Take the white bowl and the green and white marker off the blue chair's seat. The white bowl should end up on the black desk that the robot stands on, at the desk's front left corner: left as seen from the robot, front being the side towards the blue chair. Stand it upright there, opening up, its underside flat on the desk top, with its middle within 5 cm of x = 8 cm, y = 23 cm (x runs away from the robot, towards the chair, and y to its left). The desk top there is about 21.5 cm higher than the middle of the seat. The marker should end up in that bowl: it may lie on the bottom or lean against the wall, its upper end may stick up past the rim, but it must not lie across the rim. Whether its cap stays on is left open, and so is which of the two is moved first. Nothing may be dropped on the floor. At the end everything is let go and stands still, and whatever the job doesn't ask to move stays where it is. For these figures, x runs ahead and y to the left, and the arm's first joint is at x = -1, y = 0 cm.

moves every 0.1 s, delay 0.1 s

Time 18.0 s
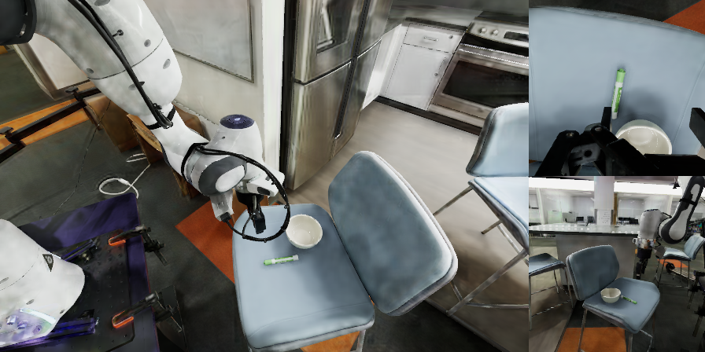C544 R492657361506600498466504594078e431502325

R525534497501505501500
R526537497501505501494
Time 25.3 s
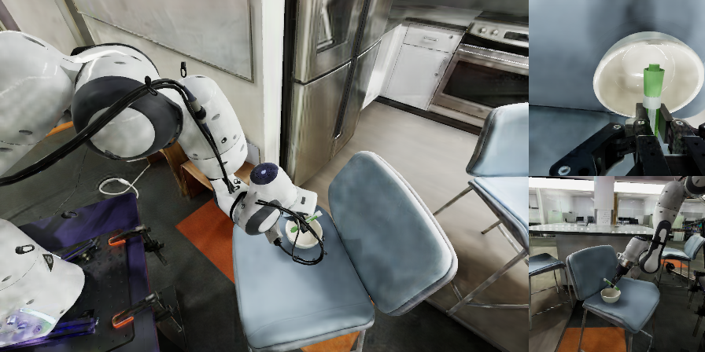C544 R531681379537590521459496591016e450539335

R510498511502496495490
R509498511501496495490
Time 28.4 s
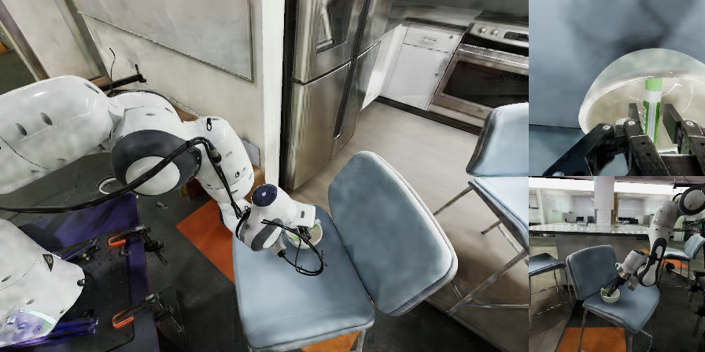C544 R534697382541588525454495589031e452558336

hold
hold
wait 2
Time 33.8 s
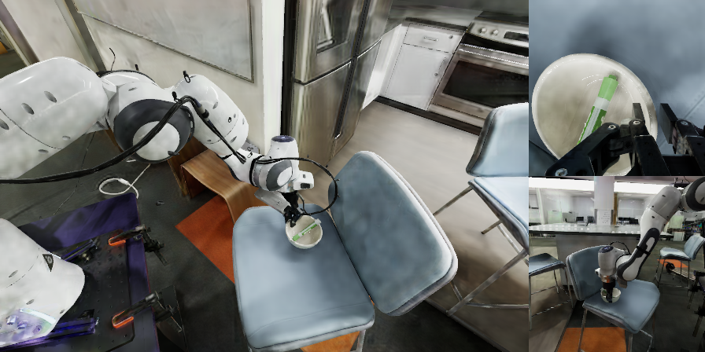C544 R521697390511597480434522572014e445555350

R501501502501500499486
R500500501500500499493
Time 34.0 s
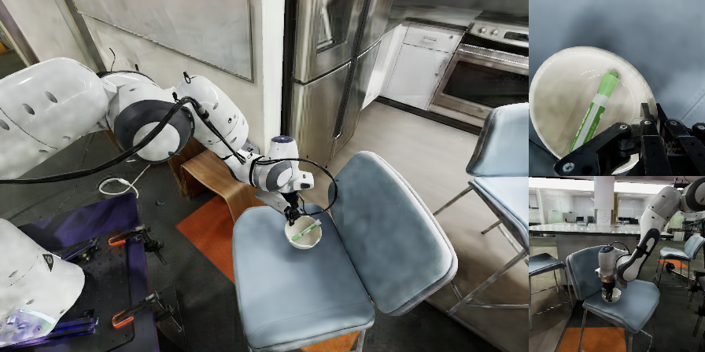C544 R521698390511597481434522572007e444555350

R501500501500500500493
R501500501500500500493
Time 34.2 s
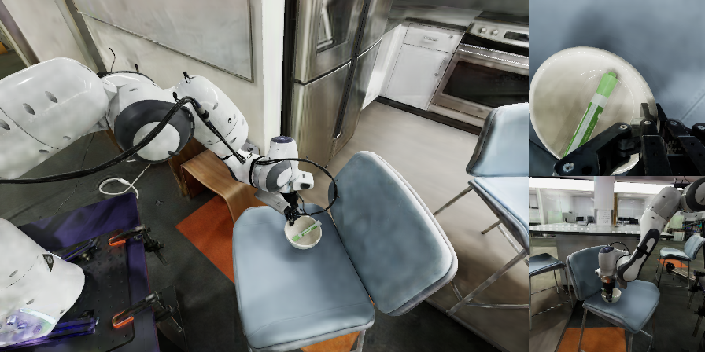C544 R521698390512597481434522572007e444555350

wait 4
R500490501
R499480501
R493465501
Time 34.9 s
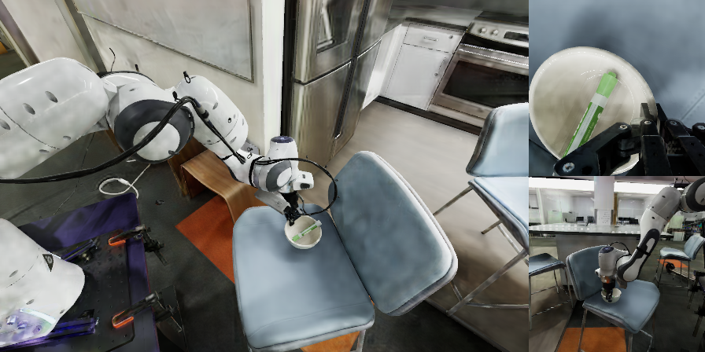C544 R521698391512597481434522572007e444555351

R486451501
R473442499
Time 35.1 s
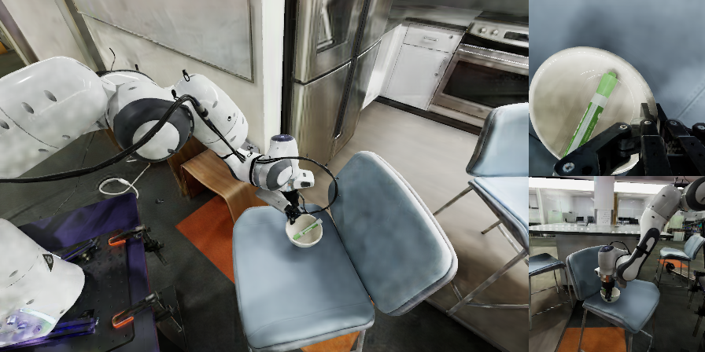C544 R522693392513597482434522572007e444551351

R461438497
R463451493
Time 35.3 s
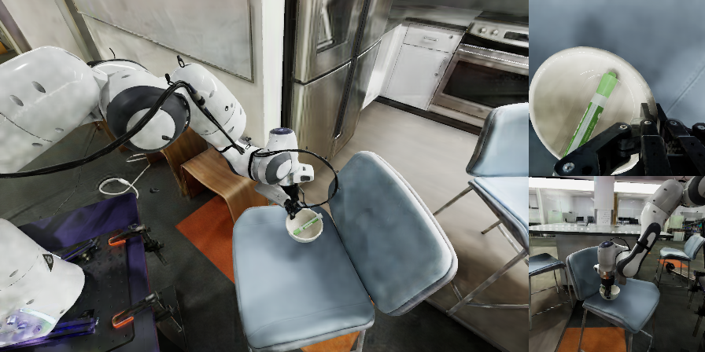C544 R520688394513597482434522572007e443546351

R469465490
R477477487
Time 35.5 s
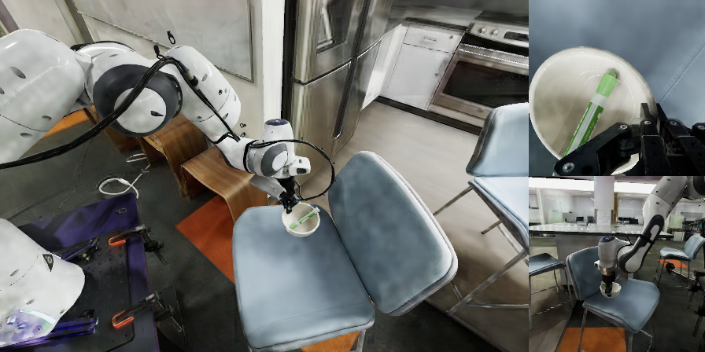C544 R517683395513598482434522572007e441541351

R484485486
R488488487
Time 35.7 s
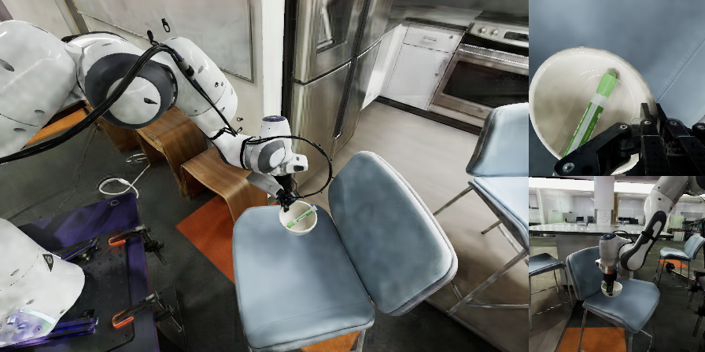C544 R515682394512598482434522572007e440538351

R490488490
R490489492
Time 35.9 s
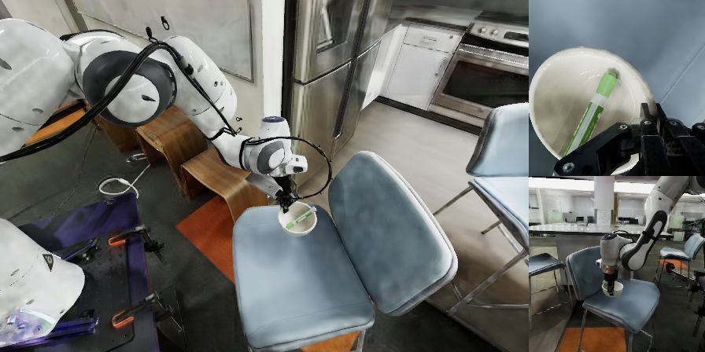C544 R515681393512597482435522572007e440537351

R491491494
R492496495
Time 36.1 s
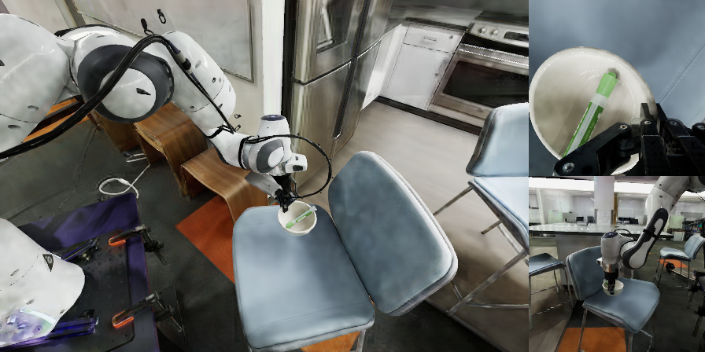C544 R514679392512597481435522572007e440535351

R494500496
R497503498
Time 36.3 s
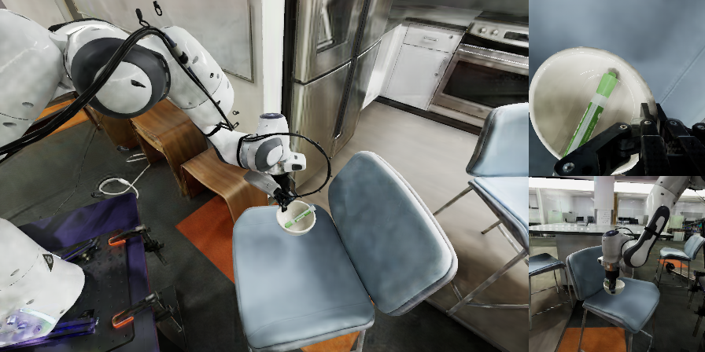C544 R513678391512597481434522572007e439534350

R499504500
R501503502
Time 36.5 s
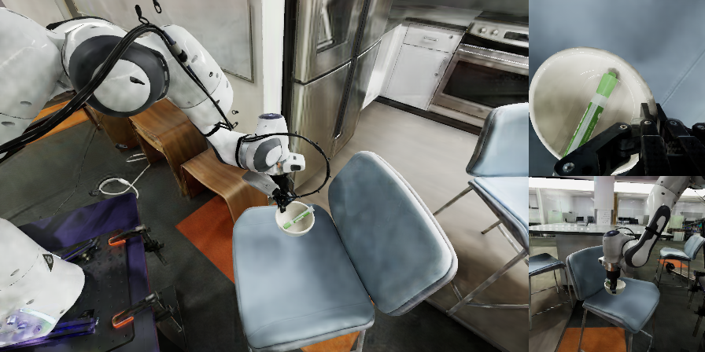C544 R512678390511597480434522572007e439533350

R502502503
R502502503
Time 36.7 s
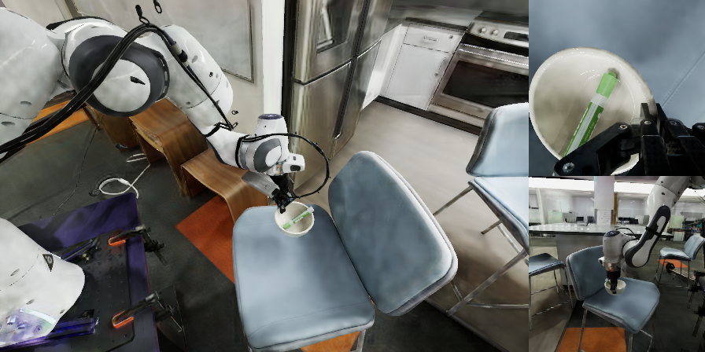C544 R512678391511597480434522572007e439533350

R502502503
R503502503
R503502502
R503502502
R503502502
R503502501
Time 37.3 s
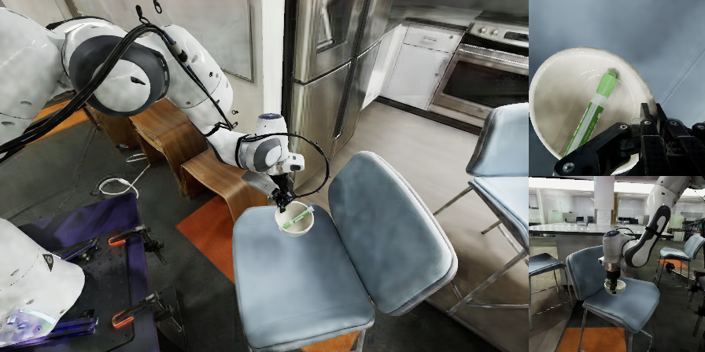C544 R512678391512597481434522572007e439533350

R502503501
R501503500
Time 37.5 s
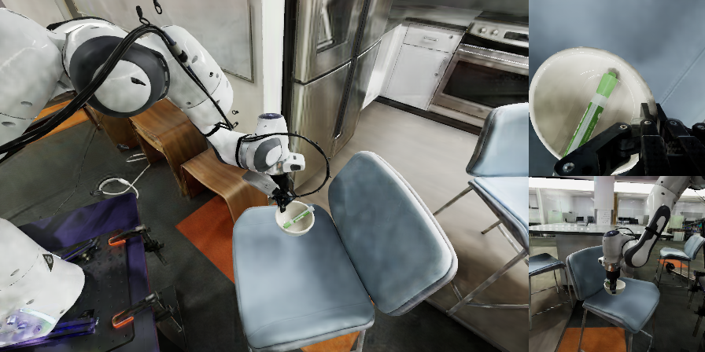C544 R513679391512597481434522572007e439534350

R501502500
hold
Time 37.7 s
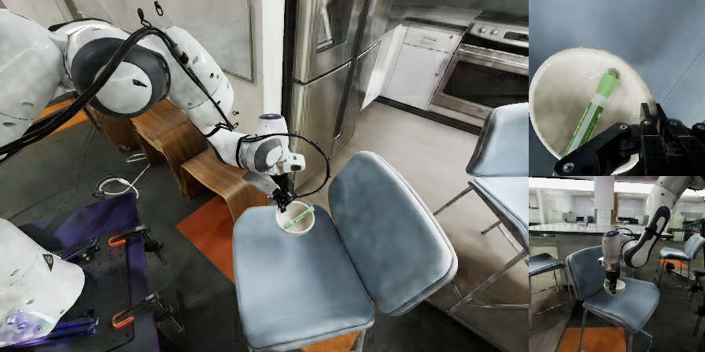C544 R513679391512597481434522572007e439534351

hold
hold
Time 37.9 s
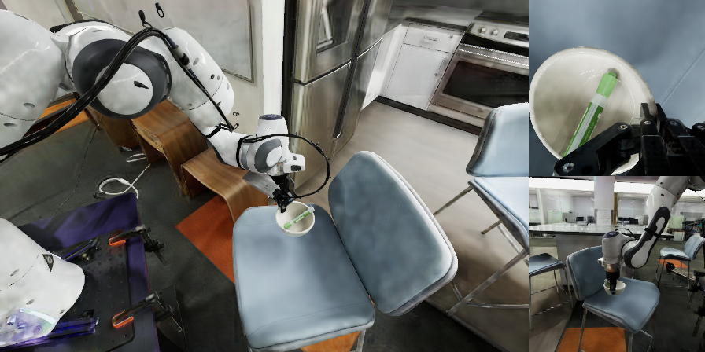C544 R513679391512597481434522572007e440534350

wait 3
R486492500
R474485501
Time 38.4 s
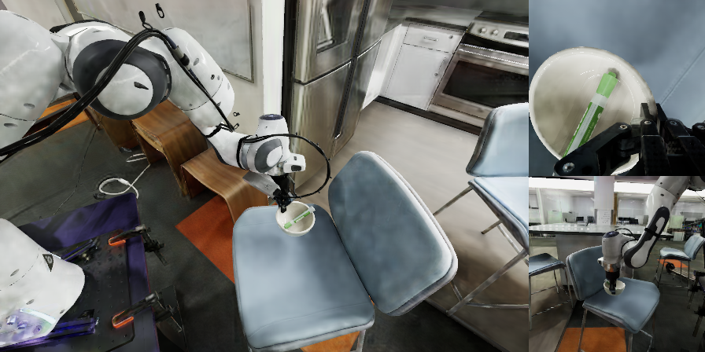C544 R513679392512597481434522572007e439534350

R462478501
R452471500
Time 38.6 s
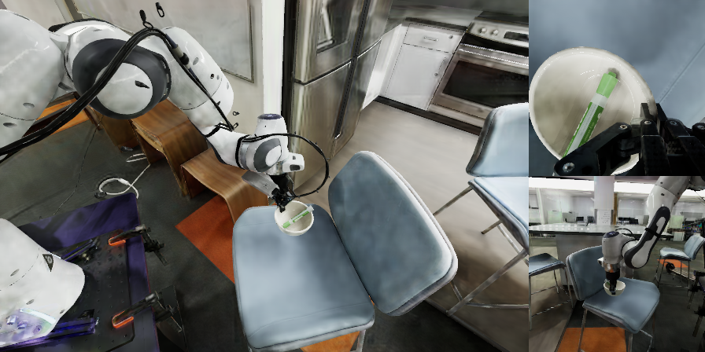C544 R510679393511597481434522572007e438533351

R447466499
R457470497
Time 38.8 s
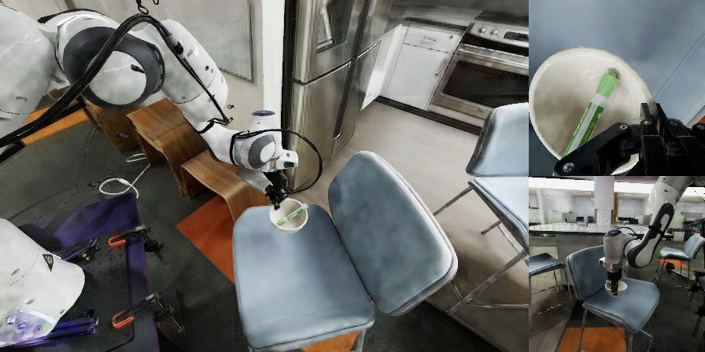C544 R504676394511597481434522572007e436528351

R457469494
R456469493501501499493
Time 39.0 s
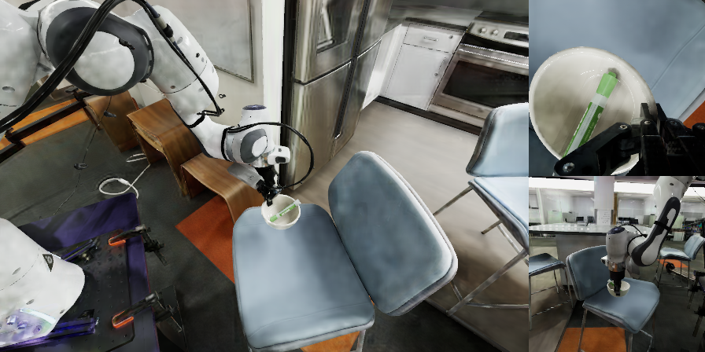C544 R498672395511597480434522572007e433524352

R453468492
R460473492
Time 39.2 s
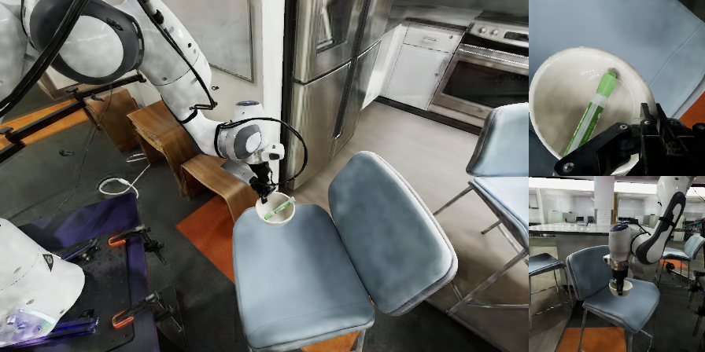C544 R493669395511598481434522572007e430520351

R459472493
R458470493
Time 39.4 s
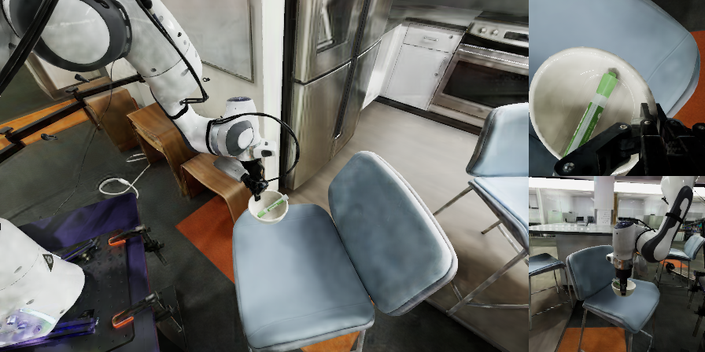C544 R488667396511598481434521572007e428516351

R454468493500502499493
R462473493
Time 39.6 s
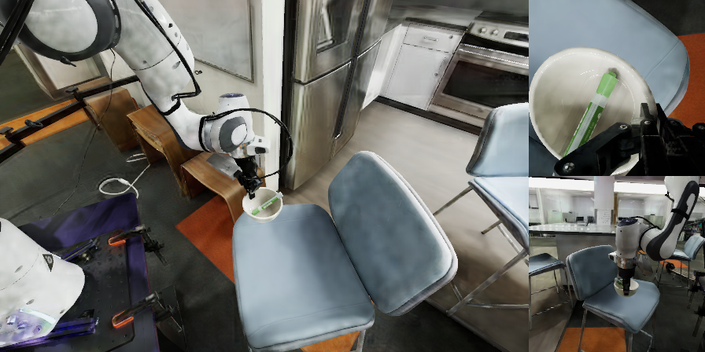C544 R483664396511598481434522572007e425512351

R460471493
R458470493
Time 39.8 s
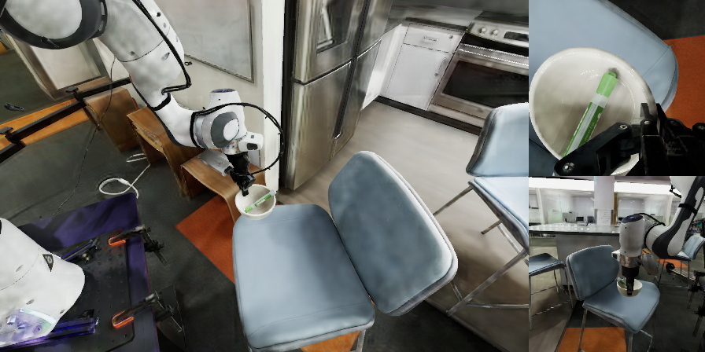C544 R478661396511598481435522573007e422509350

R454468492
R461473492
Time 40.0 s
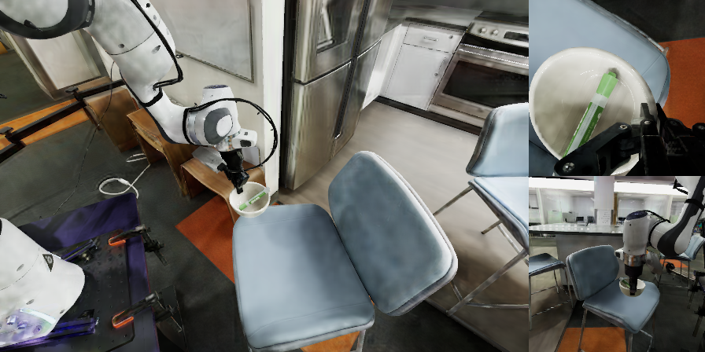C544 R473658397511597481435522573007e419506349

R459472492
R457471491
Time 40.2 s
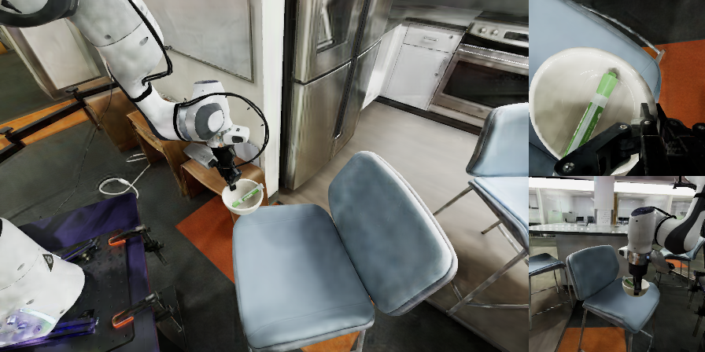C544 R467655397511598481435522573007e415503348

R453469491
R461473491
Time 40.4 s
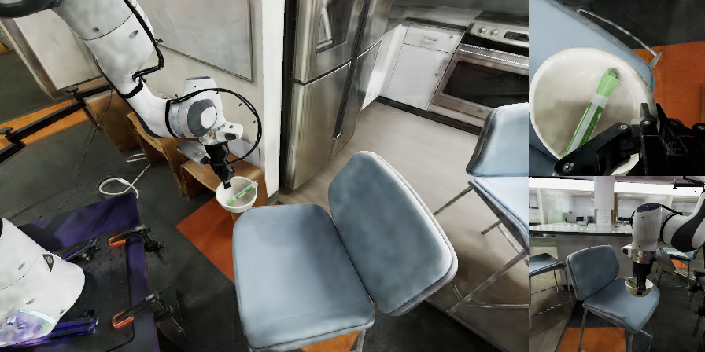C544 R462652398511598481435521573007e412500347

R459472490
R457472489499502500493
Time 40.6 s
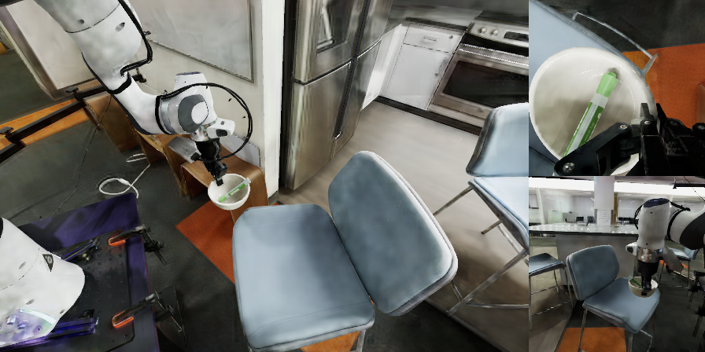C544 R457650398511598482435521573007e409497346

R452471488
R460475488
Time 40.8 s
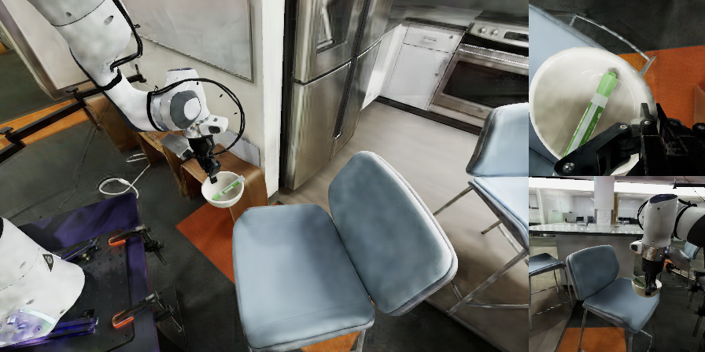C544 R452647398511598481435521573007e406495344

R458475488
R456475487
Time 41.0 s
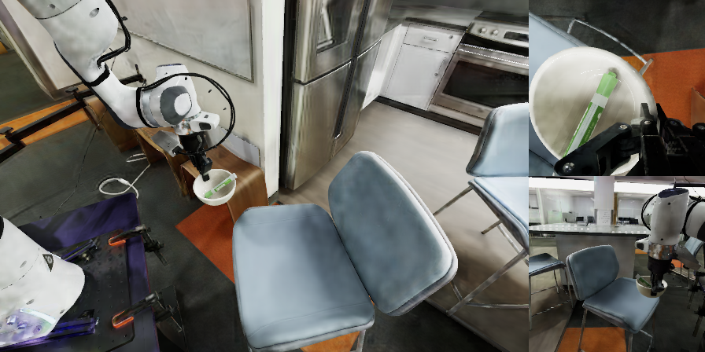C544 R445644398512598481435522573007e403492342

R451474487
R459478488
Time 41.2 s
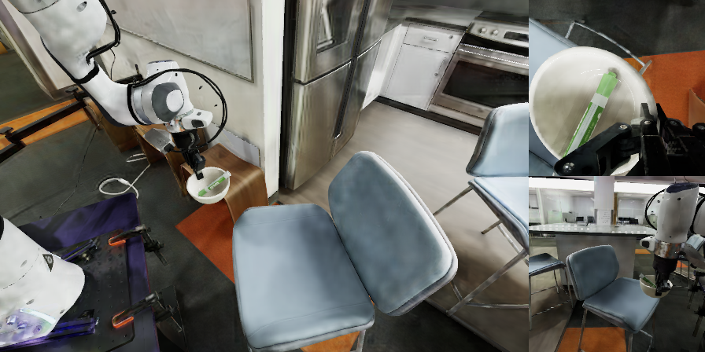C544 R441642398512597481435522573007e400490340

R457477487500503500493
R455478486500504501493
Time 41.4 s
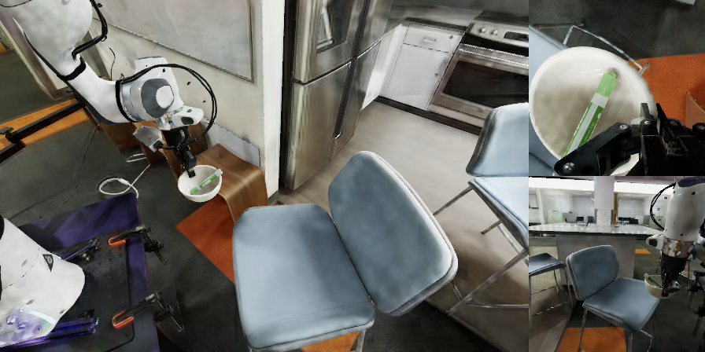C544 R435640398512597481435522573007e397488338

R449477485500504501493
R458480486500503501493
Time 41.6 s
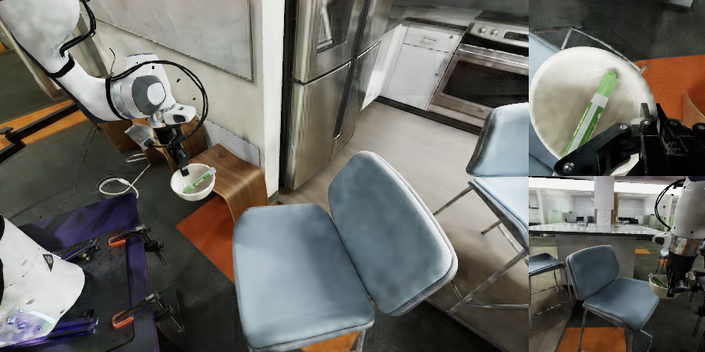C544 R430638397512598481435522573007e395487336

R456481485500503501493
R455482484500503501493
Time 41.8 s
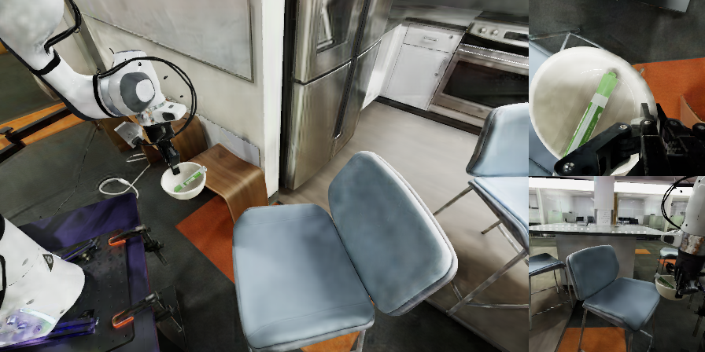C544 R423636397512598482436522573007e391485333

R450482482500504501493
R459484484500503501493
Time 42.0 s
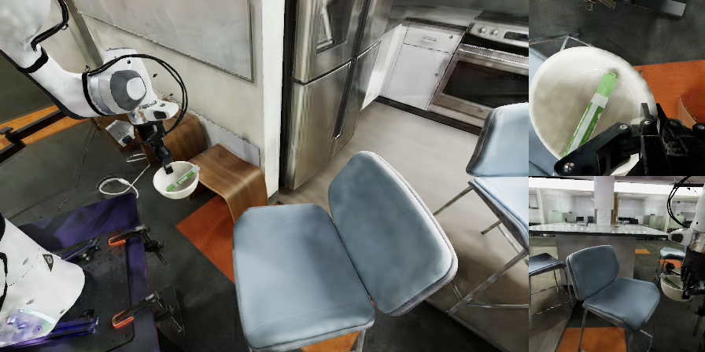C544 R418635396512598482436522574007e389484332

R457485482500503501493
R456486481500503501493
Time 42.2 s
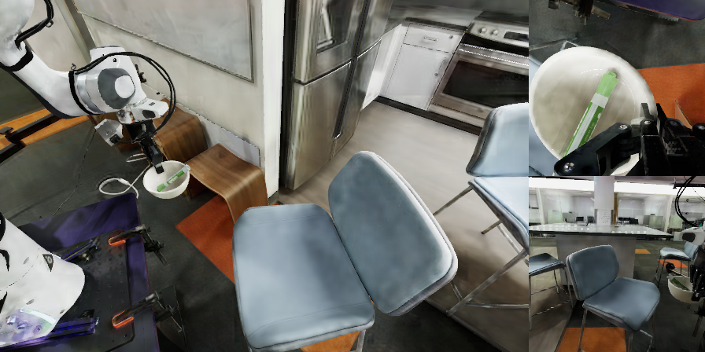C544 R413634395512598482436521574007e386483330

R451487479499503501493
R460489481499503500493
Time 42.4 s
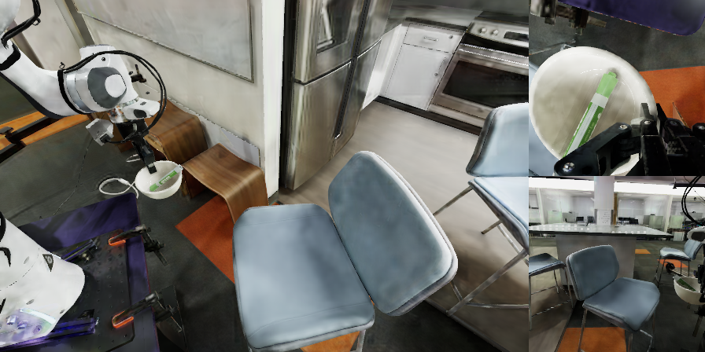C544 R407633394511598482436521574007e384482328

R459490480500503500493
R459492479500503500493
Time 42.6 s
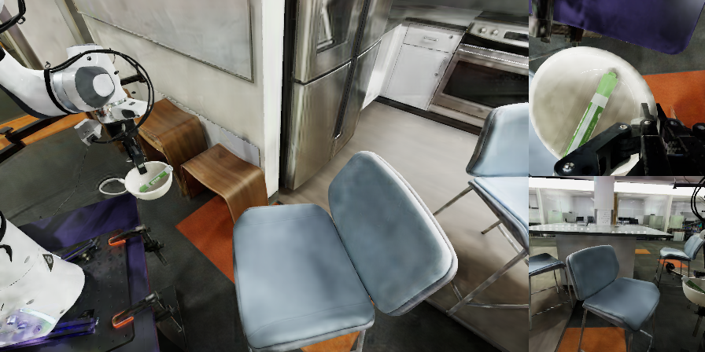C544 R401632392512598481436522574007e382481326

R454493477500504501493
R463493480500503501493
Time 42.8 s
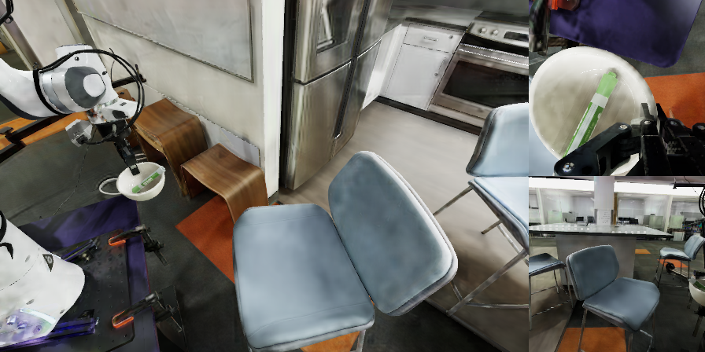C544 R395632391511598481437522574007e379481324

R462494479500503500493
R460494478500503500493
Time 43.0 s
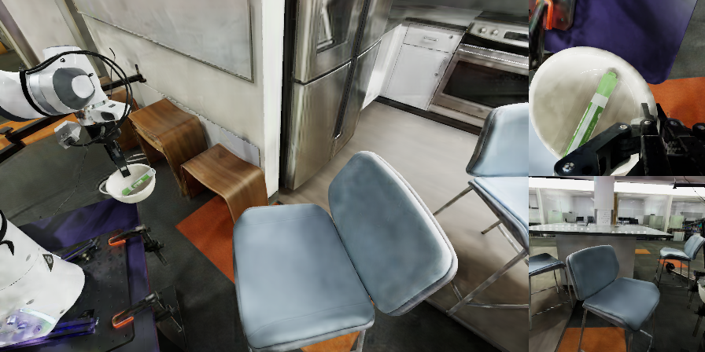C544 R389632389511598481437522574007e377480323

R455495476500503500493
R464495479500503500493
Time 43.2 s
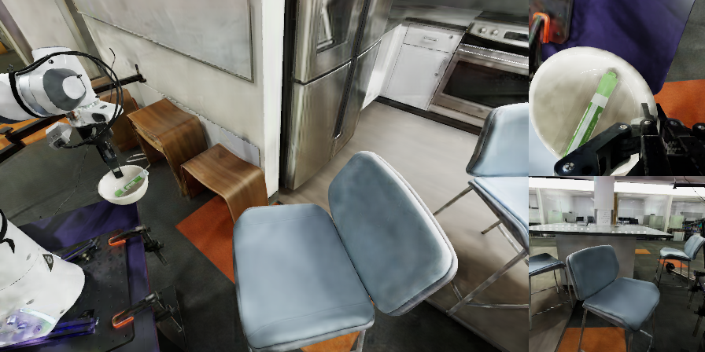C544 R383632387511598481437522575007e376480321

R464496479500503500493
R463498479500503500493
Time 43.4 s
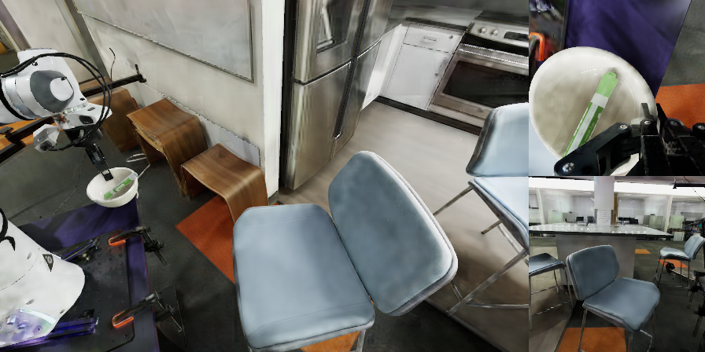C544 R377632385511598481437522575007e374480320

R458500478500503501493
R466499481500503501493
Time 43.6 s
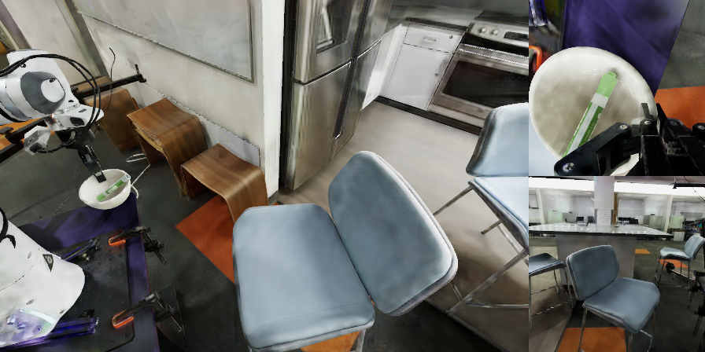C544 R372633383511597481437522575007e372480319

R473507483501503500493
R481514486501503500493
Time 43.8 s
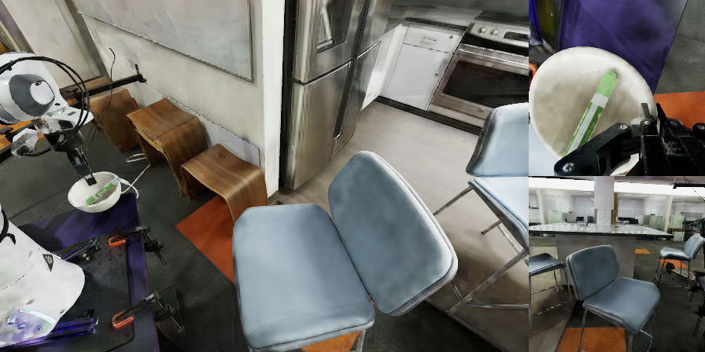C544 R367633381511597480437522575007e371480319

R484519488501503501493
R486522490
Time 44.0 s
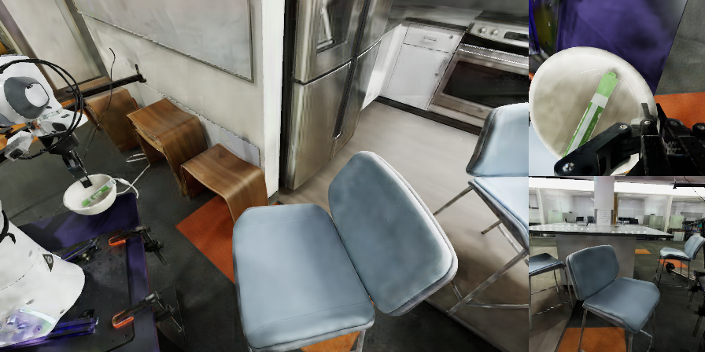C544 R364635380511597481438522575007e371480320

R487522492
R490517494
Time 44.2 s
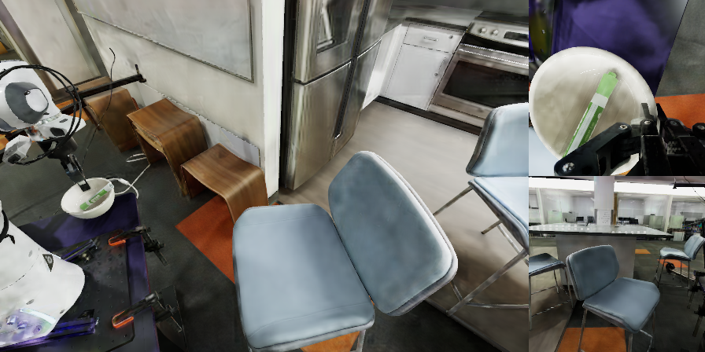C544 R363638379511598481438522576007e372481323

R493515495
R496513497
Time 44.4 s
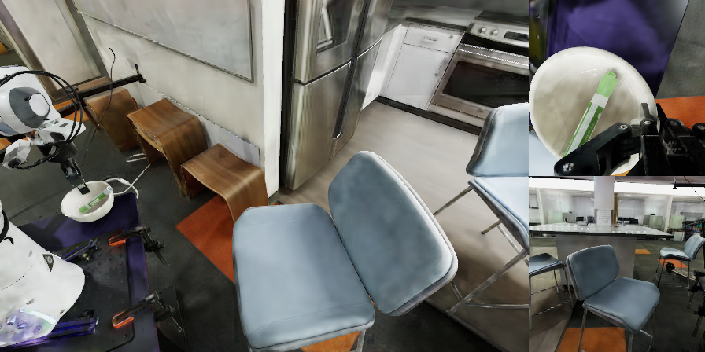C544 R362640378511597480438522576007e372481325

R498512498
R499511499
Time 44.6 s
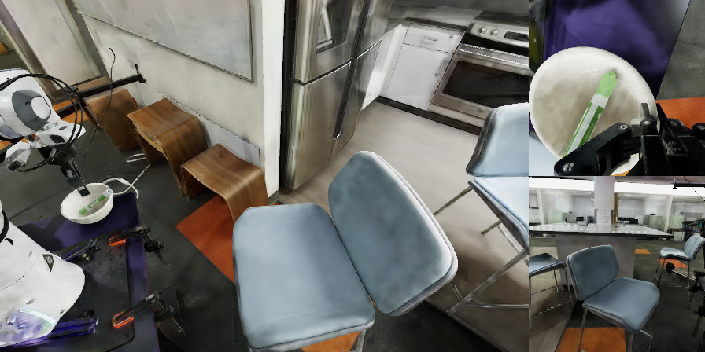C544 R361642378511597481438522575007e373482327

R501511499
R502512500
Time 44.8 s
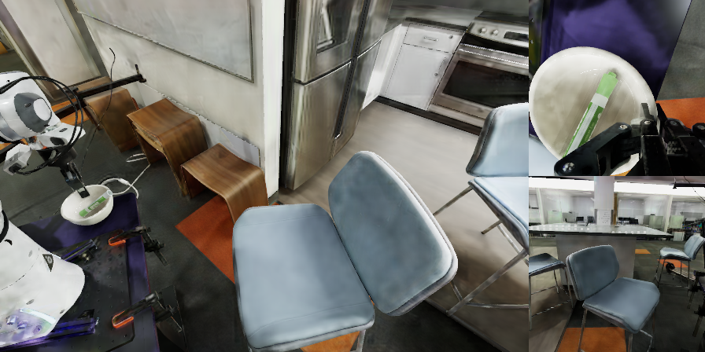C544 R361643377511598481438522575007e374482329

R502509501
R501507501
